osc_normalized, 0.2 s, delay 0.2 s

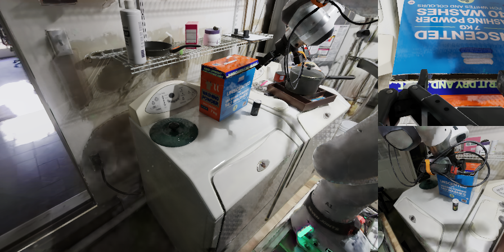R 524 -288 283, 62 11 -78, -16 99 1, 77. Camera 6 534 562, 65 -49 -58, -59 -81 1

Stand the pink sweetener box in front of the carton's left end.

[0.159, 0.127, 0.204, -0.036, -0.016, -0.124, -0.97]
